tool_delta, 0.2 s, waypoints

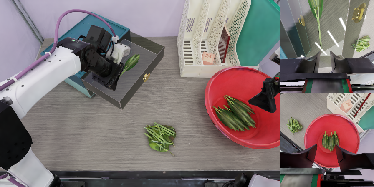R 370 491 280, -47 68 56, 77 2 63, 71. L -122 569 373, 28 91 31, 81 -5 -59, 34. Camera 707, -1 86 50, 100 2 0

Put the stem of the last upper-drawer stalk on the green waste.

R500500500500500500501 L514488492507509497500
